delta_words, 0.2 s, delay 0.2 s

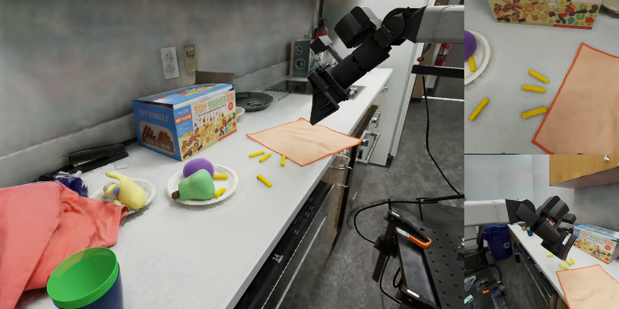R 210 217 615, -63 70 34, 49 1 87, 74. Camera 358, -2 46 89, 100 4 0

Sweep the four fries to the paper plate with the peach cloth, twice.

R left 13 down 57 away 81 tipaway 0
